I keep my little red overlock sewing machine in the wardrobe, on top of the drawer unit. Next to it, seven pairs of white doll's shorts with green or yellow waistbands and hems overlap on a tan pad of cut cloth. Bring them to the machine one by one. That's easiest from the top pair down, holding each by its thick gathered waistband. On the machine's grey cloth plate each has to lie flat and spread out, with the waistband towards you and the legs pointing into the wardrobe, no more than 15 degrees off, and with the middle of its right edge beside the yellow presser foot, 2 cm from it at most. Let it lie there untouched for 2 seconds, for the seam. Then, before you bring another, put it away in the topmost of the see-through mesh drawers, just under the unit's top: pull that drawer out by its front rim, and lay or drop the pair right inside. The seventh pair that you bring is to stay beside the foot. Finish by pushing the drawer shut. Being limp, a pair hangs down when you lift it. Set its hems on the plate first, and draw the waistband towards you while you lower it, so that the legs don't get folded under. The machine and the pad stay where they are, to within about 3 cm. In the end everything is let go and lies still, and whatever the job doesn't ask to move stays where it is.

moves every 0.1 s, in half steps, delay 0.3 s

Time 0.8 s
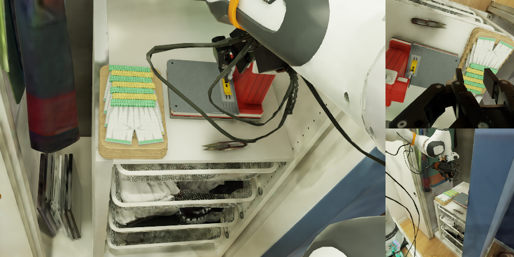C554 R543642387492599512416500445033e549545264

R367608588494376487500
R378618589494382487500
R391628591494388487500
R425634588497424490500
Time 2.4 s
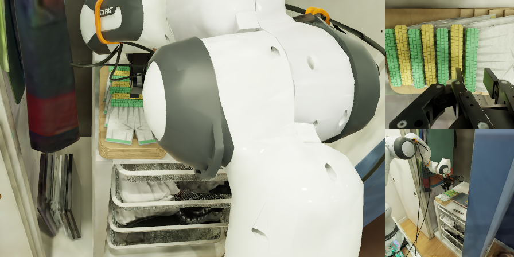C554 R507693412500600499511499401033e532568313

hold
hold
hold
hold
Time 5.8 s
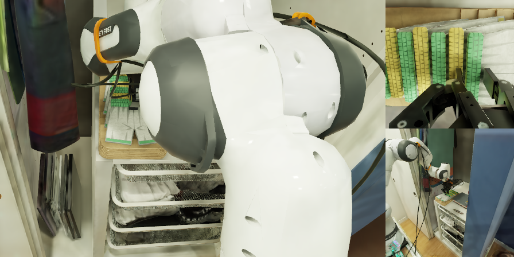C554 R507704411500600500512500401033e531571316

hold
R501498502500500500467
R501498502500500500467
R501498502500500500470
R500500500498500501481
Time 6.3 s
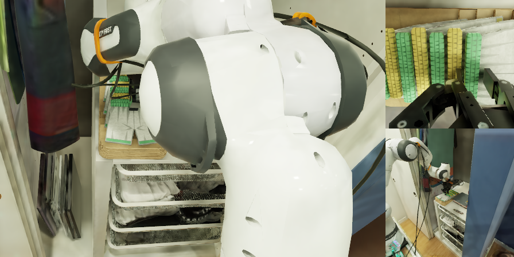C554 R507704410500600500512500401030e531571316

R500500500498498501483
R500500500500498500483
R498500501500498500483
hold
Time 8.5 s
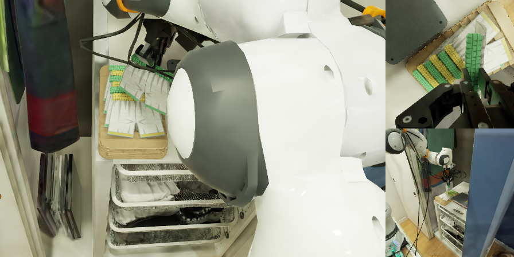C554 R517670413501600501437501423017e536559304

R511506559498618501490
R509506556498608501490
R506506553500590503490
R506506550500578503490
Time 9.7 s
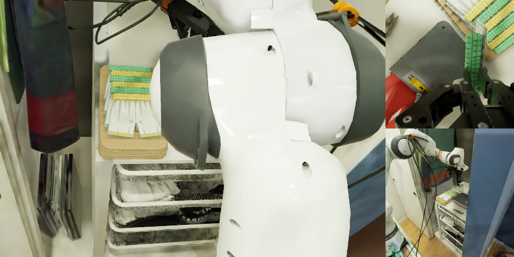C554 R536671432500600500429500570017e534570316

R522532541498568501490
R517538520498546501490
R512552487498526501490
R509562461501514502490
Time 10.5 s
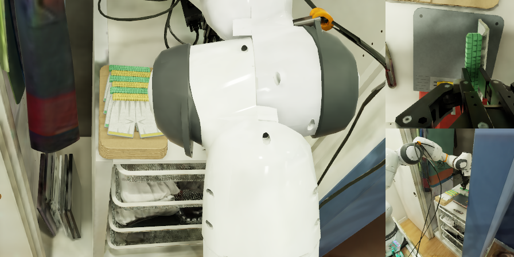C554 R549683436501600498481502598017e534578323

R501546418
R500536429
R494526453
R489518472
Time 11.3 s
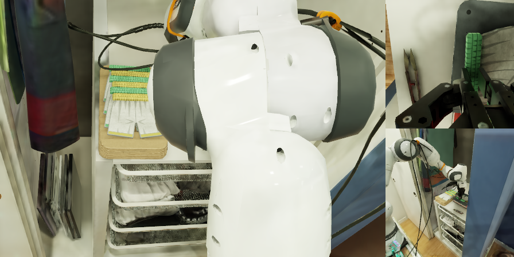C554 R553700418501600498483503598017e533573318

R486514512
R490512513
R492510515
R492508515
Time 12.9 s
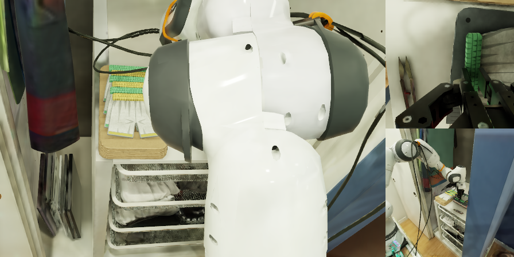C554 R551702419499600500482500598017e532574319

hold
hold
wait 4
R499500498499500498516
R499498498499500498516
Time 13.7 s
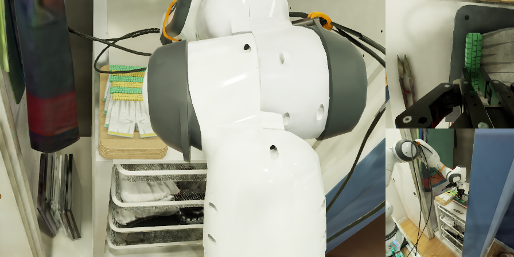C554 R551703419500600500482500598017e532574319

R499498498500502500516
R500500500500502500508
R503486497
R502474496
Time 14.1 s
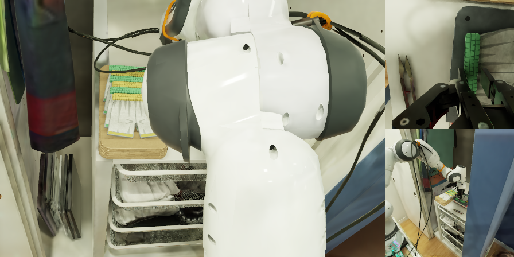C554 R551702419500600500481500598029e532574319

R503448482
R501424467500502503500
R504422422499504514500
R509430376497508524500
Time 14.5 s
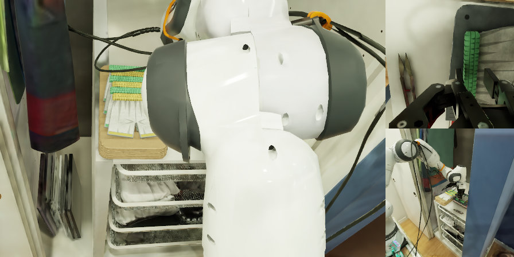C554 R551701419500600500482500598033e532573319

R511454329496506535500
R508472301499504545500
R499492300505502549500
R490504311511500546500
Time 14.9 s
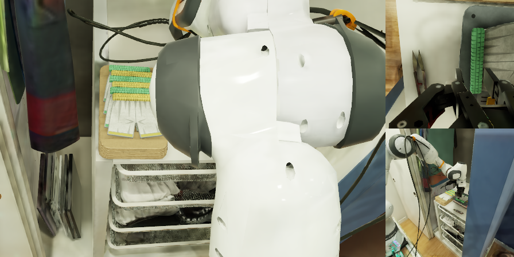C554 R553694413495600499485501599033e535567313

R486512346514498538500
R485516373515498529500
R489520404522496523500
R494522423530496516500
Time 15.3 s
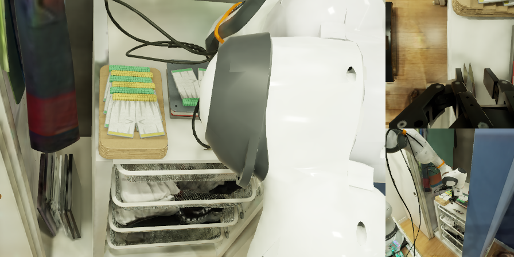C554 R555695385469595498487498599033e544557301

R503534426541496514500
R509542424546496513500
R512532434538498507500
R518536435536498506500
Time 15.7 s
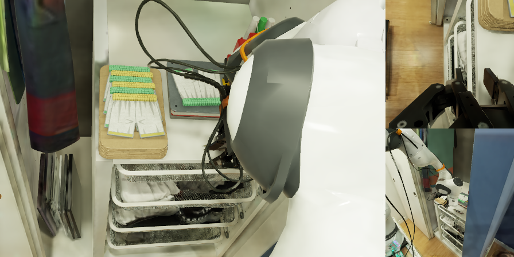C554 R553700374457590509487484598033e548554296

R517540440539498506500
R517544449538496507500
R516550452532496507500
R517546464527500501500
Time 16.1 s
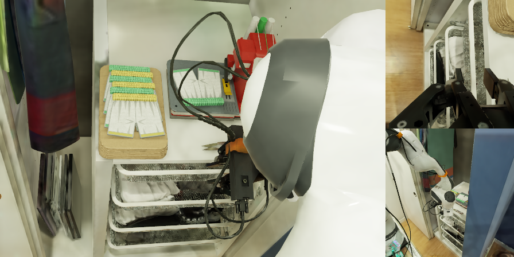C554 R554706367451583527489463592033e551554297

R513542473526506493500
R511544480532512488500
R508548482538516483500
R514554483541518480500
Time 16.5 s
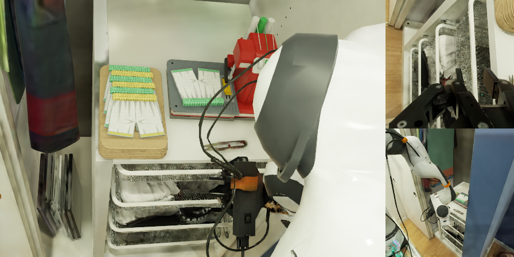C554 R558712363449575542490447584033e554557301

R518560482543520479500
R517558483538518480500
R514556483533516483500
R506548489522512486500
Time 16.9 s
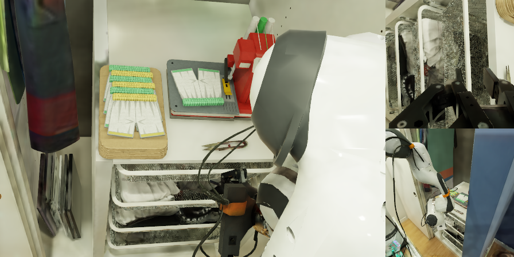C554 R559717365459568561493431572033e555561307

R500542497516508491500
R492536518506504495500
R486532539
R482528553
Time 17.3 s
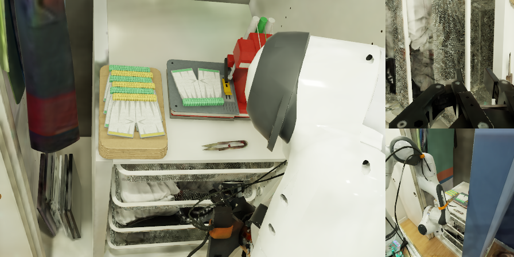C554 R562724366471557577493418557033e557569316

R479528555
R481530540493500501500
R481530524490500501500
R484528503489500502500
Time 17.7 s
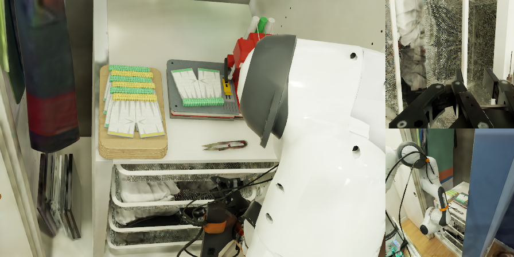C554 R561726375472553580492416553033e556574320

R485526489487502503500
R487522482487502503500
R487518479487502503500
R487516479487502503500
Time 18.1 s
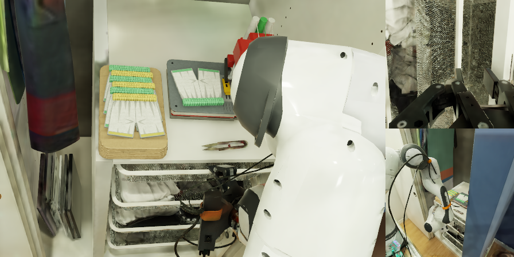C554 R560727381472553580490415552033e556576322

R487516479488502505500
R488512484490502503500
R492506488494500502500
R496502493
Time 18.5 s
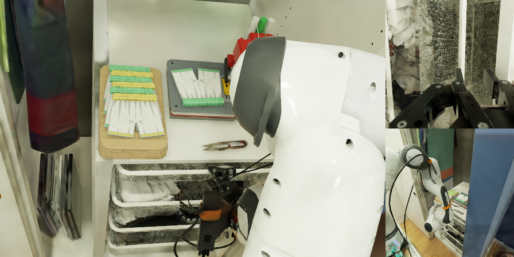C554 R560728380472554579491416554033e555576322

R500498497
R502496499
R502496499
R502496499
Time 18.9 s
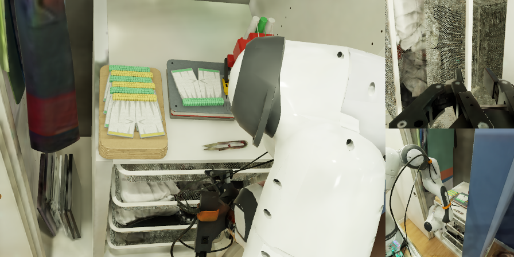C554 R559730379472557577492418557033e555576322

R502496499
R502496499
R502496499
R502496499
R502496499
R502496499
R500496497
R499496498
R499496498
R497496500
R497496500
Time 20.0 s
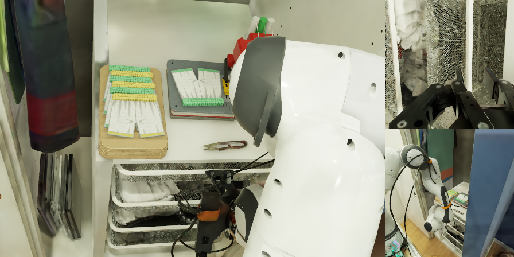C554 R559730378472557577492418557033e555576322

hold
hold
hold
hold
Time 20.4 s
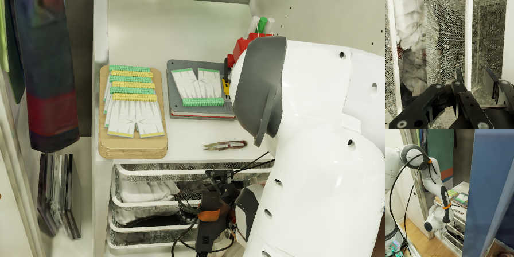C554 R559730379472557577492418557033e555576322

hold
R497506508
R495512515
R489520528
R487530540
R487538546
R489550546
R494552539
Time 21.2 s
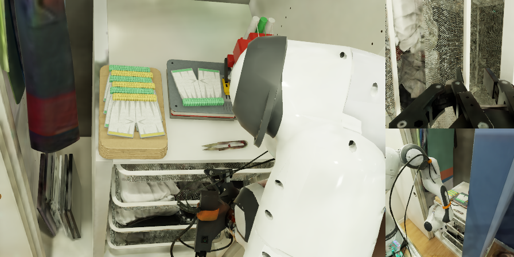C554 R558729379471556577492418557033e555576322

R496552535496504498500
R500546524496504498500
R502538517496506498500
R503534513496506498500
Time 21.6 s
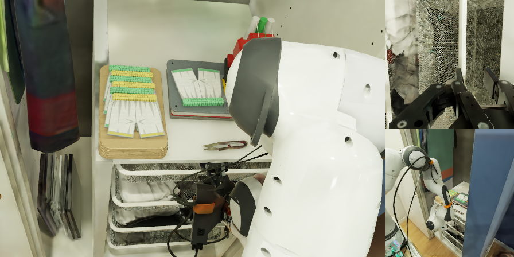C554 R556731384470555578492417555033e555578324

R502530511496506498500
R501528510496504498500
R501528510496504498500
R499526508
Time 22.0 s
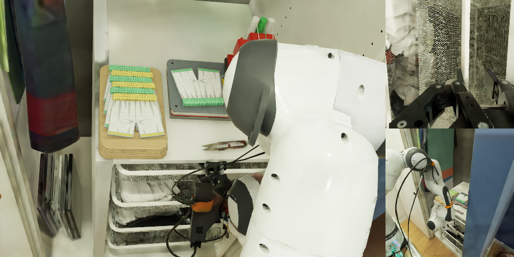C554 R556732386470555578492417555033e555580325

R497522505
R500514503
R501504504
R504496505
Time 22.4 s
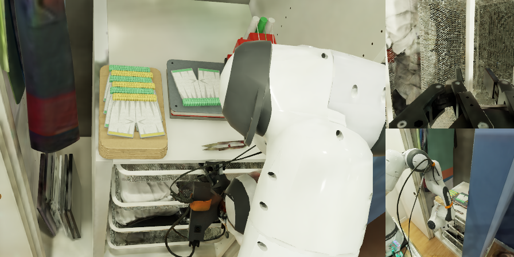C554 R556735387472556578492418557033e554582326

R504494505
R504492505
R504492505
R504492505
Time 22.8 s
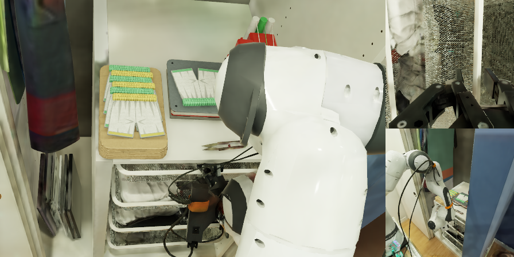C554 R556737386472557577492418557033e553583327

R504492505
R504492505
R504492505
R504492505
R503492503500500500467
R501492504500500500467
R500492503500500500471
R496494498500500500481
R497494500503498500483
R497494500503498500483
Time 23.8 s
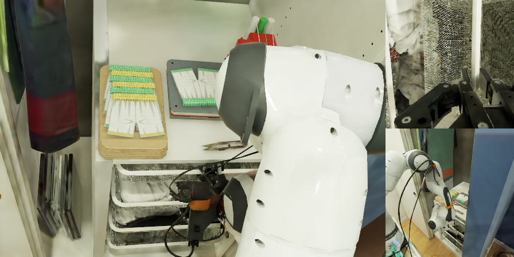C554 R556737387472557577492419558019e553583327

R497494500503498500483
R497494500
R497494500
R497494500
R497494500
R497494500
R497494500
R497494500
R497494500
R498494486
R501494470
R504494441494500500490
R508496414487500498490
R507496420486500499490
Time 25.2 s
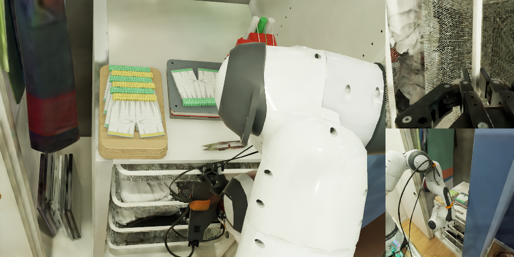C554 R556737387472557577492418557018e553583327

R509496406479500497490
R509498394473502497490
R508498411476502497490
R509500400472502495490
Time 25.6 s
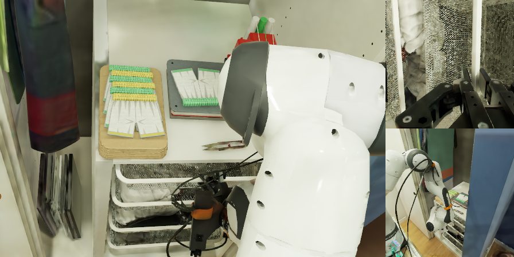C554 R557737379472559575492420560017e554581326

R511502390469502495490
R510502407473502497490
R511502396469502498490
R510504392468502496490
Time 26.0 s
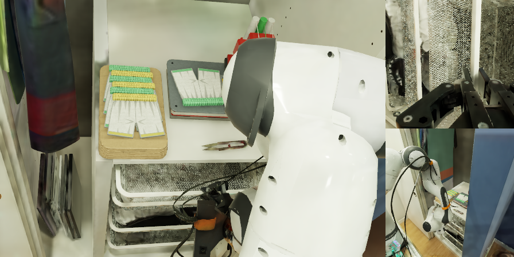C554 R559736369473566570490426566015e554577323

R510504404470502496490
R510506404470502496490
R510506407470502496490
R508506408470502496490
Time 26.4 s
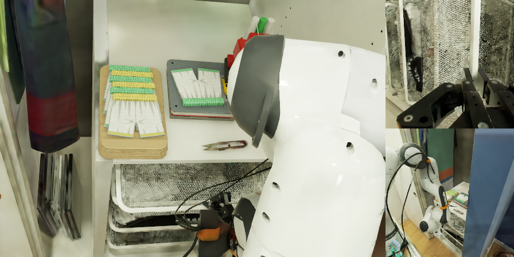C554 R560736360473572564489432572013e554574320

R507506420473504497490
R507506425476504497490
R505506429476504497490
R503506436477502498490
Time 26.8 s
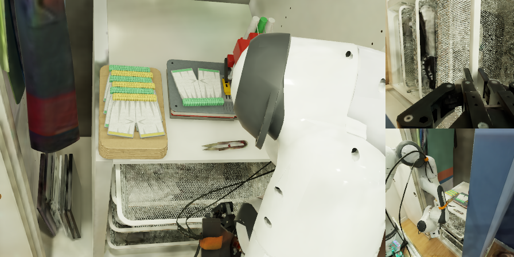C554 R561736352474576559488437577014e555572319

R504506444479502497490
R502506451482502497490
R501506462482502497490
R500506469483502499490
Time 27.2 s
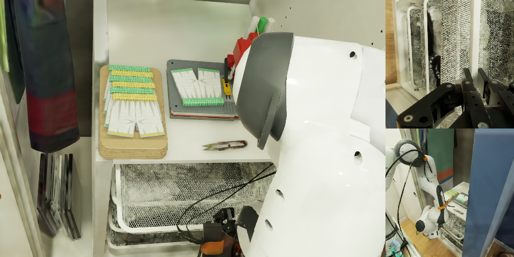C554 R561736349474578557488439579014e555571318

R500506476483502499490
R498506483485502497490
R498506489485502497490
R498506489485502497490
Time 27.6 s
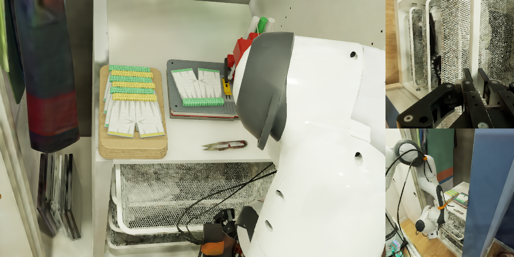C554 R561736349474579556488440579014e554571317

R498506489486502499490
R498506489487502498490
R498506489487502498490
R498506489487502498490
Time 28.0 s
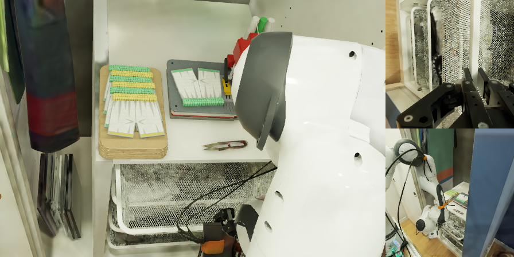C554 R561736349475580555488441580014e554570317

R498506489487502498490
R498506489489502499490
R498506489492502499490
R498506489494502500490
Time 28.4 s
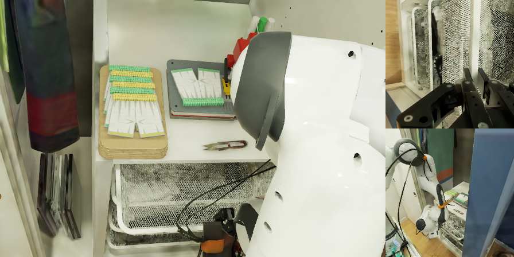C554 R561736349475581554488443581014e553570317

R498506489
R498506489
R498506489
R498506489
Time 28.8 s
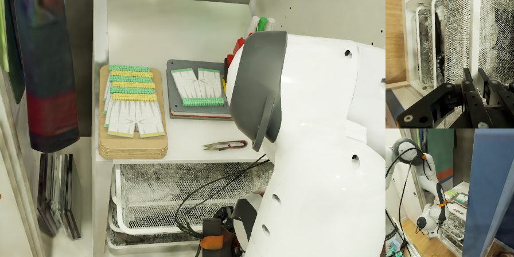C554 R561736349476582552488445583014e552570317

R498506489
R498506489498500501520
R498504489498500501520
R498504489498500501520
R504502499500500500510
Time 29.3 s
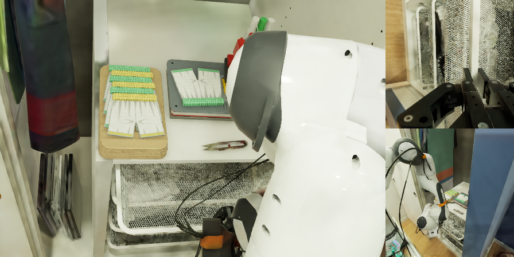C554 R561736349476582551489445583014e552570317

R517488504
R521478500
R521446497498498501500
R524416498493498504500
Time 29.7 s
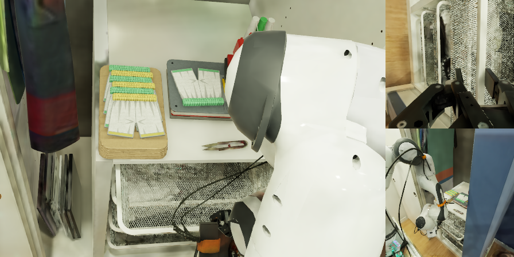C554 R559737346475583550489447584033e552569316

R518374518479494510500
R509340545472492516500
R499314572464490523500
R489300586458490525500e502406319
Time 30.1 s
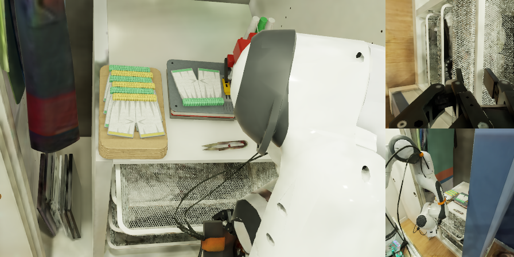C554 R560731343471586543488453587033e553564310

R481306606455494512500e496426342
R477316617450498501500e494446373
R482350602457502492500e492462404
R475358630455506481500e487478445
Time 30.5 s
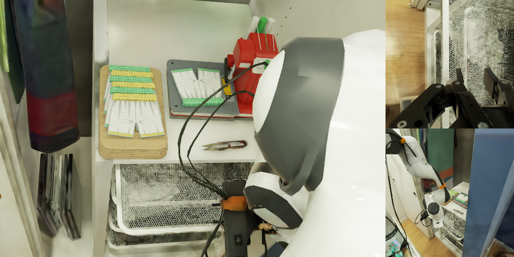C554 R559712352460588528486464592033e553553294

R469364654453508469500e483494486
R464388679457508463500
R462410699459508456500
R470454713472506453500e462554628
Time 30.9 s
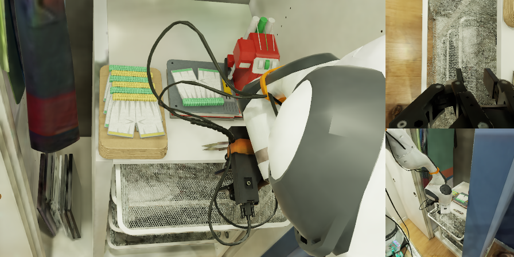C554 R558697362463592515485478596033e552549284

R479500718481502453500
R492548697488500458500
R504578673489498462500
R515594634488498474500
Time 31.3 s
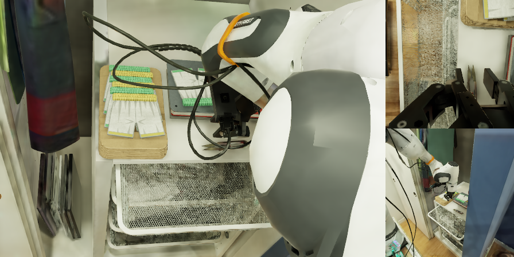C554 R550679391484599505484493598033e548551289

R522594605488500484500
R527578572489500491500
R526562549489500494500
R522540529490500495500
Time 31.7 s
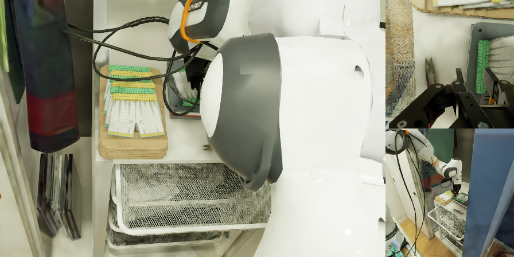C554 R548688412497600504482496598033e543560306

R516524515492500497500
R515516505490500498500
R514514501492500499500
R514516498490500498500
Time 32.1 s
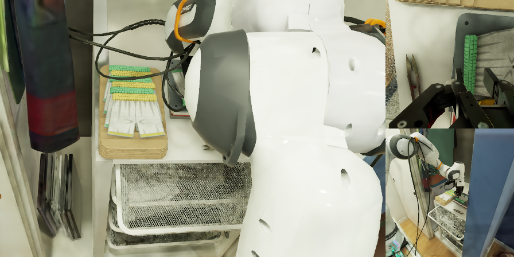C554 R549694417499600504482496598033e542566313

R514516498490500498500
R513516500493500498500
R508514503
R504510502
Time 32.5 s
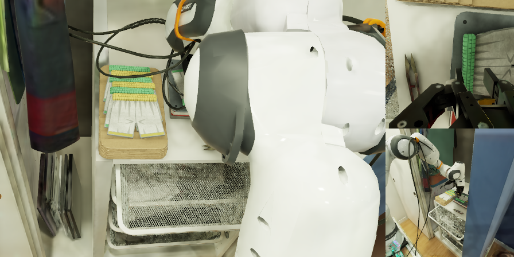C554 R550694418500600502483498598033e541567314

R500504500
hold
R499494498
R499494498
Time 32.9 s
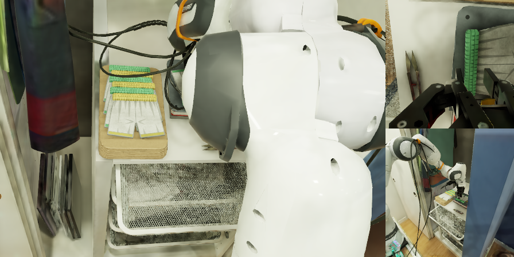C554 R551696418500600500483500599033e541569316

R497496497
R499496496
R499496496
R499496496
